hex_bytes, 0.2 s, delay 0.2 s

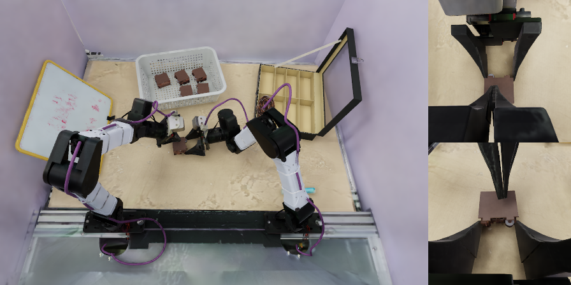R -65 951 483, -97 19 -13, -13 -1 99, 57. L -94 901 482, 82 55 17, 15 7 -99, 0. Camera 975, 4 89 46, 100 -4 0

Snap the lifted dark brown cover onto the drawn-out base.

800800800800800800D3D7378608097E9762769FFF
